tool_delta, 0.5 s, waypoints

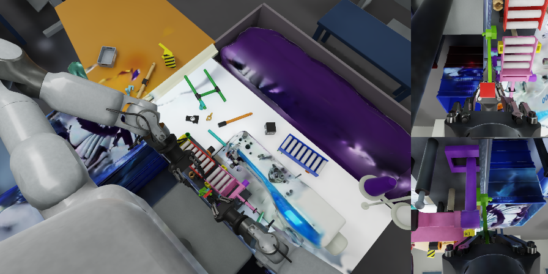R 5 990 144, -60 52 61, -71 1 -71, 8. L -21 874 162, 52 68 -52, 71 0 70, 48. Camera 1086, 0 94 34, 100 0 0

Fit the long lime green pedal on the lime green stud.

R500500500500500500492 L502501550499501499501
